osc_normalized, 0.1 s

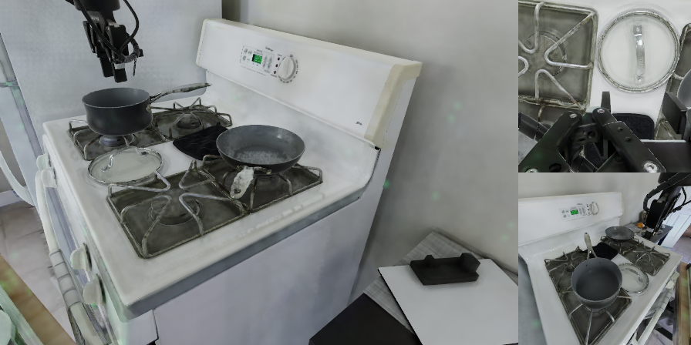R 390 143 260, 2 -6 -100, 14 99 -5, 54. Camera 65 -472 437, 68 51 -52, 62 -78 5

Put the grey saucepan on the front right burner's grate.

[0.043, 0.074, -0.033, 0.005, 0.002, -0.030, -0.10]
